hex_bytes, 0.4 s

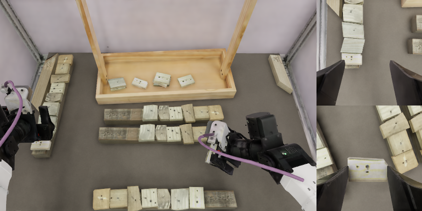R 171 720 254, -66 68 31, 34 -9 94, 65. L -377 679 327, -1 65 76, 100 0 1, 80. Camera 875, -1 86 51, 100 1 0

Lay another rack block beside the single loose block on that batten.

7655DA76D9458016C5BC5800800800800800800155
